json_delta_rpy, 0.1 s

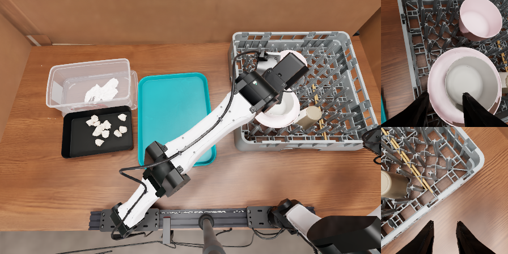R 209 -489 218, 35 -29 -89, -64 -77 0, 21. L 382 -188 240, 55 -32 -77, -26 -94 21, 36. Camera 69 36 792, 33 0 -95, -2 -100 -1

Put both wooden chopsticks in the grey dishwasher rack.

{"right": {"grip": 0.24}, "left": {"position": {"x": -0.5, "y": -0.1, "z": 0.1}}}
